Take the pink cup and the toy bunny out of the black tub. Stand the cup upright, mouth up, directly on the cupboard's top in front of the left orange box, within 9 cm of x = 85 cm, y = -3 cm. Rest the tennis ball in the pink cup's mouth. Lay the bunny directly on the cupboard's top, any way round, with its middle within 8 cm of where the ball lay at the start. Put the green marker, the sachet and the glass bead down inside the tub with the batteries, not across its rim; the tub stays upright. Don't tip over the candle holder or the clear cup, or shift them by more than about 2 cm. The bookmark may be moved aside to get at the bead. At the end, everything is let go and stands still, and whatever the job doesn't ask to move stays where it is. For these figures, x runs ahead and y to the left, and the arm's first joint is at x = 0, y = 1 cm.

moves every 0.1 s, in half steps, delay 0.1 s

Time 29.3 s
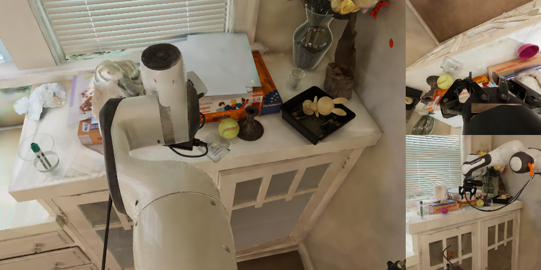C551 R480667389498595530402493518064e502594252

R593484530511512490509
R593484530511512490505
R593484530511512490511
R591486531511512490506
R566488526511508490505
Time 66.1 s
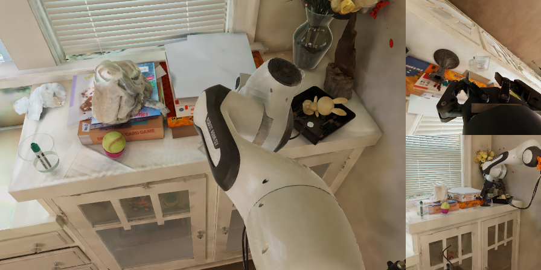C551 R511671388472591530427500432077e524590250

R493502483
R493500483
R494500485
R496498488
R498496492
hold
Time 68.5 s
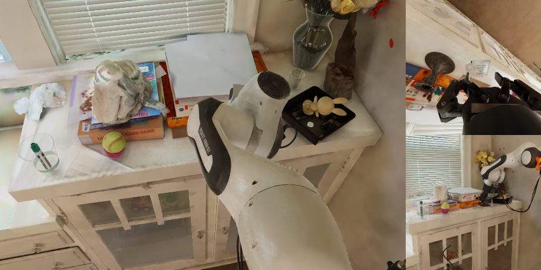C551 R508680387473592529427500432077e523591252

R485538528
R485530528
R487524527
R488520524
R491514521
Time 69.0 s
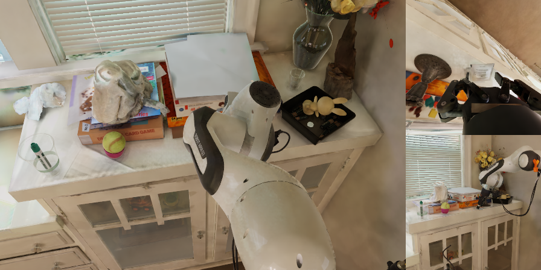C551 R507688389474592529427501432077e522595256

R492508520
R493502517
R493498517
R492498515
R494500514
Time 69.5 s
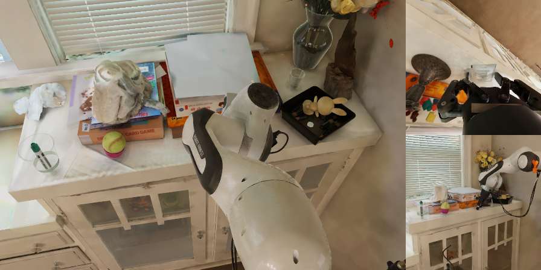C551 R506689390474592529427501432077e522596257

R493500513500500504460
R495502507500500504460
R497500504499500503460
R501506497499500503460
R503506496498500501460
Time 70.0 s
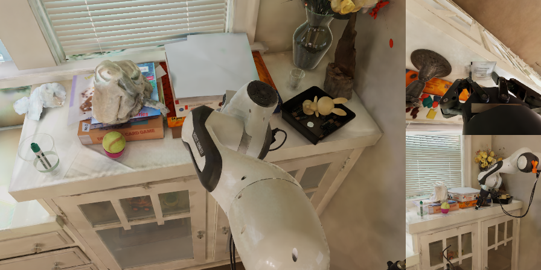C551 R505689393473591530427501432063e522597258

R502506495498500501460
R502506495498500501460
R502506495
R502506495
R502506495
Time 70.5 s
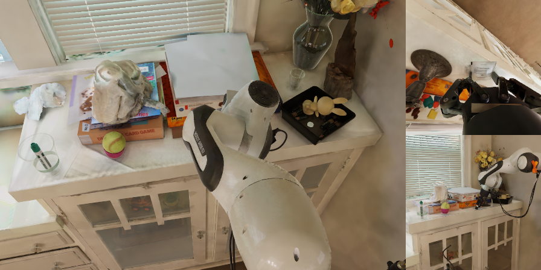C551 R505688393472591530427500432062e522597258

R502506495
R502500495
R502494495
R502476495
R502458495
R500438496
R498420496
R498414496
R499414494
R503426492
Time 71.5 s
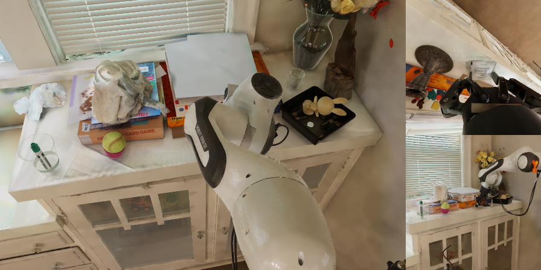C551 R505683393471591529428499431062e522597258

R504440491
R505454493
R505462493
R505466493
R503466494
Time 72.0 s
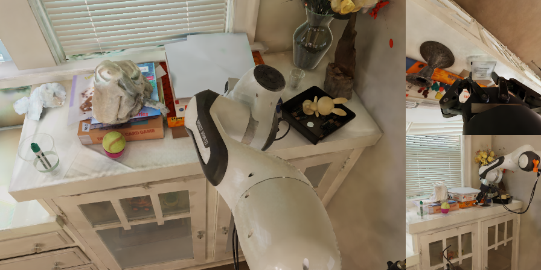C551 R505679393470591529428499430062e522595256

R503466494
R503468492
R503476492
R499488494
R498500496
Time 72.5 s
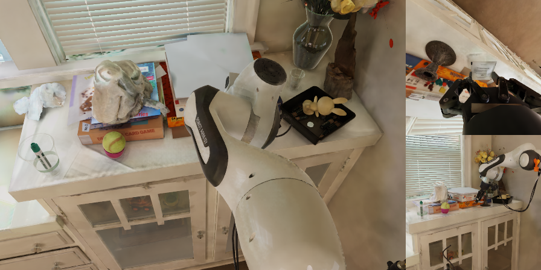C551 R506674393472591530427500432062e522594255

R498508496
R499510498
R502508499
R503504501
hold
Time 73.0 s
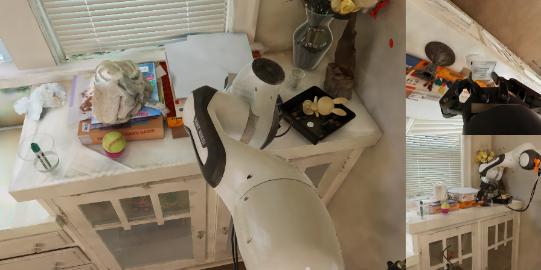C551 R505674392472592529427500432062e522593255

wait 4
R507494505
R513490507503502501490
R533476512503506501490
R551462516505510502490
R569450520505512502490
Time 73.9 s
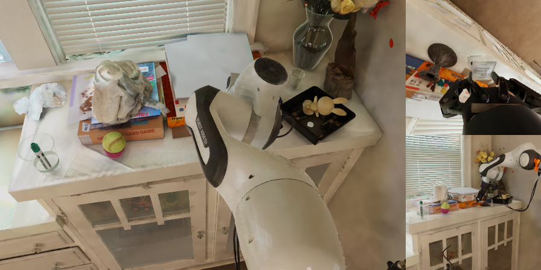C551 R508673392473592530426500433062e522593255

R579446522506514503490
R582450523505516504490
R581456521504516507490
R579464522502516508490
R579470522502516508490
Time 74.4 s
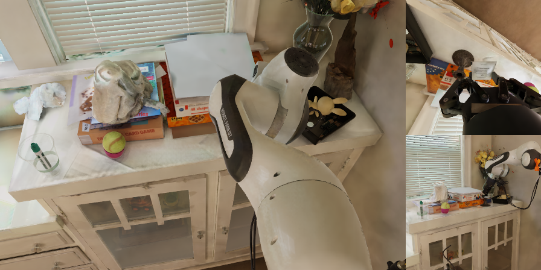C551 R524665396477590537420504440062e526593254

R580478523502514508490
R579486526502514508490
R581494530502514508490
R581502534502514508490
R582510536503514510490
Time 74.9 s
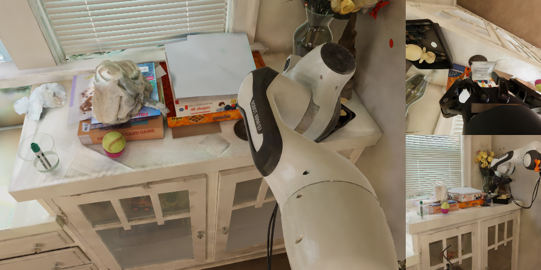C551 R542661398481589542414505449062e530593254

R583512538503514510490
R584514539505514509490
R584512539505514509490
R585512541506514508490
R586512543505514506490
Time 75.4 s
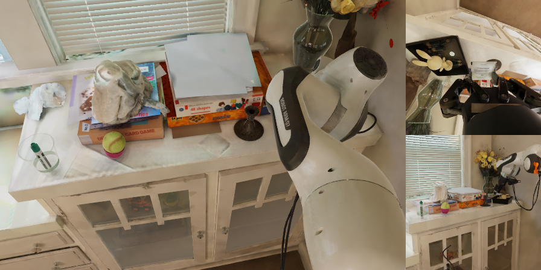C551 R559663401483588545410505457062e535598257

R588512542505514506490
R589512544506514508490
R583514542506512508490
R575514540506512508490
R557512536504508507490
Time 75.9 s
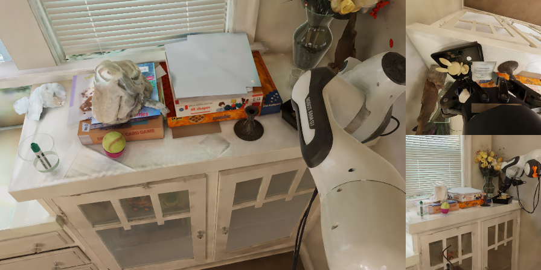C551 R576665405487586550406506466062e541605261

R542518532502506508490
R529522530502504508490
R523526526502504508490
R517524523502504508490
R513522520501502506490
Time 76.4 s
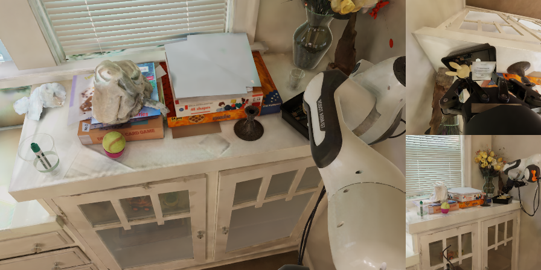C551 R584668408489585551405505470062e545611265

R509518518503502505490
R507518517503500505490
R507520517503500505490
R507518517503500505490
R507518517503500505490
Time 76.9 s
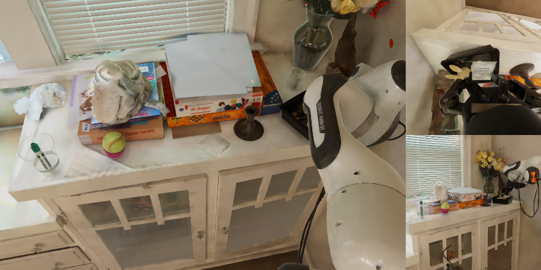C551 R585671409489585551405505470062e546614266

R506512515503500505490
R506508515503500505490
R505504513505500504490
R505502513503500505490
R505502513503500505490
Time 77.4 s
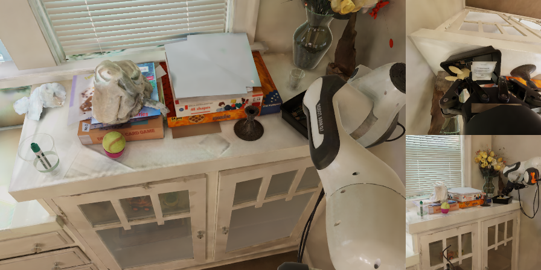C551 R585673410489586550405505470062e546615266

R505504513503500505490
R505504509
R501504506
hold
R496498502
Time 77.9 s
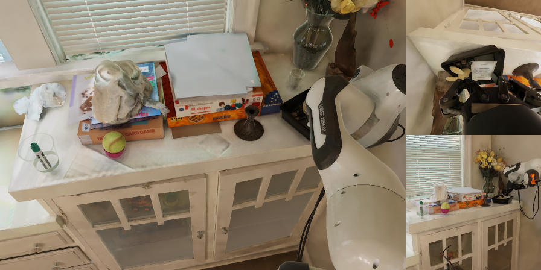C551 R586674411487585552404503471062e547618267

R496496500
R496498497
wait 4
R500500496
R500500496
R500508496
R497516495
R498528496
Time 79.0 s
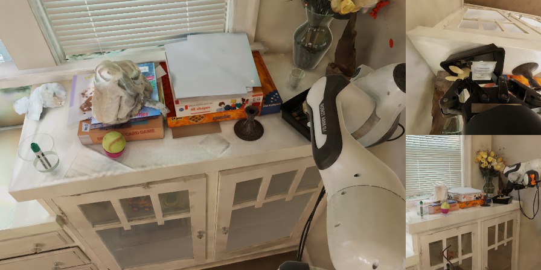C551 R586674411486585551404503471062e547619268

R499532498
R501524502
R503520505
R505518509505502497490
R506518511507502496490
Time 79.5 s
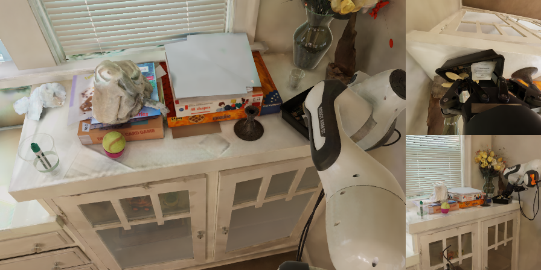C551 R585678410485586549405501470062e547619268

R508514511507502496490
R508516511505502497490
R508518511
R508514511
R508514511505502497490
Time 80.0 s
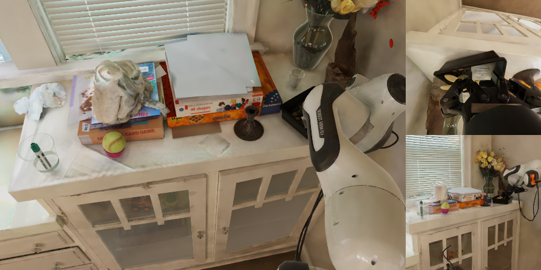C551 R585681410485585550405501470062e547619268

R508512511505502497490
R508510511505500497490
R507508510504500495490
R507506510504502495490
R507504510504502495490
